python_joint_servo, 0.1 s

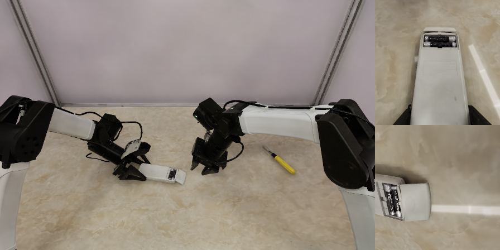R joints 43 122 97 -45 -13 57, 326 -35 71, 8 39 -92, -18 -90 -40, 32. L joints -17 129 80 -29 53 75, 367 141 13, -13 -80 -59, -99 15 1, 54. Camera -174 -3 670, 76 0 -65, 0 -100 0
right.servo_j([0.755, 2.135, 1.685, -0.777, -0.235, 0.996])
right.gripper.move(0.032)
left.servo_j([-0.301, 2.249, 1.391, -0.499, 0.930, 1.306])
left.gripper.move(0.054)

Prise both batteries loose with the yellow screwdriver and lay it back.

right.servo_j([0.712, 2.014, 1.523, -0.707, -0.172, 0.866])
right.gripper.move(0.040)
left.servo_j([-0.277, 2.211, 1.375, -0.558, 0.939, 1.349])
left.gripper.move(0.014)
